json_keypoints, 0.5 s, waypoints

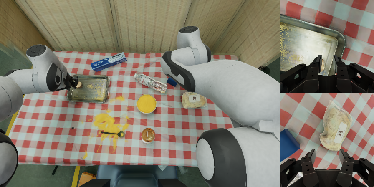R 590 -299 113, -30 -19 -94, -81 -47 35, 51. L 605 342 77, -2 3 -100, -24 97 4, 25. Camera 252 -52 865, 37 0 -93, -1 -100 0
{"right": {"points": [626.1, -276.8, 225.2, 619.0, -282.8, 100.4, 561.7, -316.1, 125.3]}, "left": {"points": [606.6, 338.3, 197.4, 599.5, 364.2, 78.3, 610.1, 320.5, 76.6]}}

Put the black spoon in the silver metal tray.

{"right": {"points": [614.4, -354.0, 223.2, 621.9, -353.9, 92.5, 524.5, -365.6, 128.7]}, "left": {"points": [512.9, 248.6, 229.4, 492.6, 272.0, 110.2, 527.7, 228.2, 108.8]}}
